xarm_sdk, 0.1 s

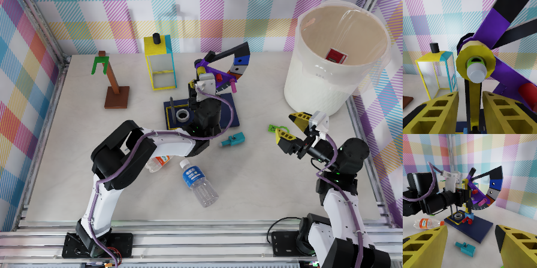R 268 -232 243, 69 72 3, 72 -69 -1, 58. L 457 1 200, 99 16 -1, 16 -99 -2, 28. Camera -166 -6 948, 50 1 -87, -1 -100 -1
right.set_servo_cartesian([268.1, -231.9, 243.2, -20.3, -88.0, -113.2])
right.set_gripper_position(528)
left.set_servo_cartesian([457.3, 0.7, 200.0, -113.5, -89.0, -57.1])
left.set_gripper_position(256)

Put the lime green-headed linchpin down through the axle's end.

right.set_servo_cartesian([268.1, -231.9, 243.4, -19.0, -88.0, -114.6])
right.set_gripper_position(536)
left.set_servo_cartesian([448.7, 0.8, 199.8, -108.2, -89.0, -62.7])
left.set_gripper_position(265)
